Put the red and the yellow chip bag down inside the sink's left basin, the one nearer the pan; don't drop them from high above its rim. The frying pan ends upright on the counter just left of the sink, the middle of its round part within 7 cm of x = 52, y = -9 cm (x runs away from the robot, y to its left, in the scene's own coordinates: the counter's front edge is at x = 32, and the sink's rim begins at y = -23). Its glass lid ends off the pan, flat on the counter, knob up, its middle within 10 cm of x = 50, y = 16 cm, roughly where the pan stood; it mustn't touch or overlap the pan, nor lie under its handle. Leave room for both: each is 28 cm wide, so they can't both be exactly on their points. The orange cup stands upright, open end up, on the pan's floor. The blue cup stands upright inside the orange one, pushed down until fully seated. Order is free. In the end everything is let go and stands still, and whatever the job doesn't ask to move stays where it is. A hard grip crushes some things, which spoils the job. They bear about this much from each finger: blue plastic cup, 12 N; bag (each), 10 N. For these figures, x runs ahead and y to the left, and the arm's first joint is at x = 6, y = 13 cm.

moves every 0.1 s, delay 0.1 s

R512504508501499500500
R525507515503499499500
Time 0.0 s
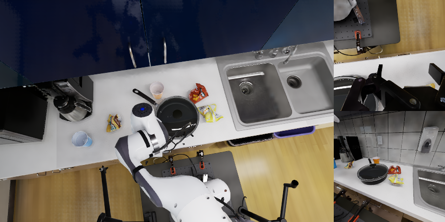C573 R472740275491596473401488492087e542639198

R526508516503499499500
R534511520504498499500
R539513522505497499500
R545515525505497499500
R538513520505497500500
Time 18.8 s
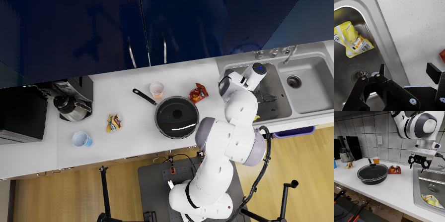C573 R599781365497600502403497523081e550655274

R459490502497519497500
R459490503498519497500
R459491503498519497500
R460491503498519497500
R460491504498519497500
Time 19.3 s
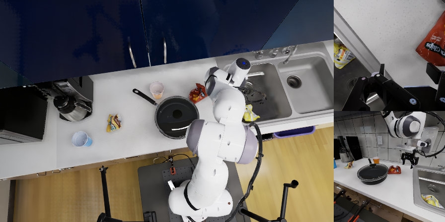C573 R581780370497600502410497543081e543654273

R460491504498519497500
R461491504498519496500
R462491504498518496500
R467491503498517496500
R473492502498515497500
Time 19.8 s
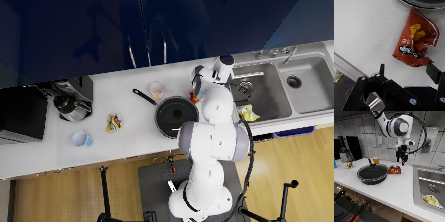C573 R565779374497600502420497559081e537653273

R480492502498513497500
R488492501498510497500
R492492500498509497500
R494492500498508497500
R495493500497507497500
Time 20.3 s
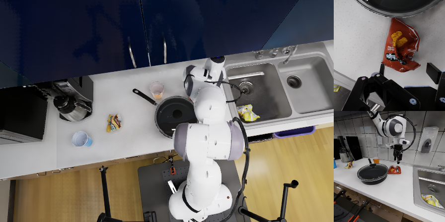C573 R555778376497600502428497569081e534653273

R496493500497506497500
R496493499497506497500
R496494499497506497500
R496495498497506497500
R499495498497505497500
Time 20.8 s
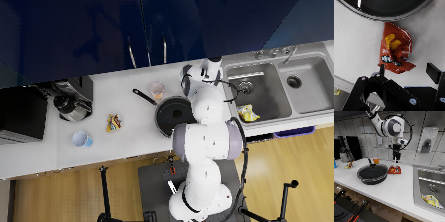C573 R551778377497600503431496572081e532653273

R502495497497504497500
R504495497497503497500
R506495497497503497500
R505495497497502497500
R505495496497502497500
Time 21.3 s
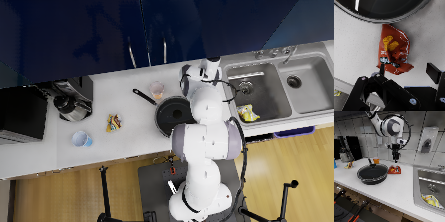C573 R550777377498600503432496574081e532653273

R504496497497502497500
R503497497498501498500
R501499498
hold
hold
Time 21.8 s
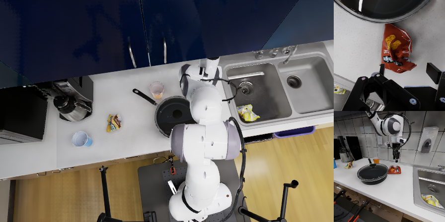C573 R552776377500600500434500575081e531653273

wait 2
R500513500
R500525501
R499539501
R498549503501499500500
R497555506
